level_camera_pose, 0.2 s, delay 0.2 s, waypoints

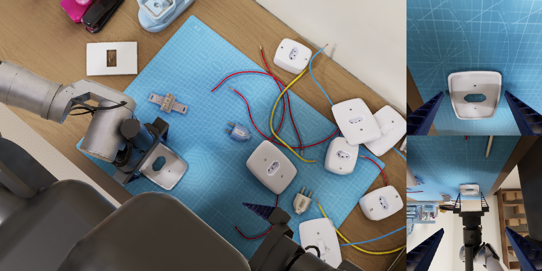R 57 962 -16, -65 59 48, -59 0 -80, 102. L -127 1108 144, 12 99 -6, 59 -2 81, 102. Camera 1127, 0 98 18, 100 0 0
R514740246435559548441500420102 L468777286512599494559498581102

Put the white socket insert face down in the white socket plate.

R514740246435559548441500419103 L468772286512599494559497580103
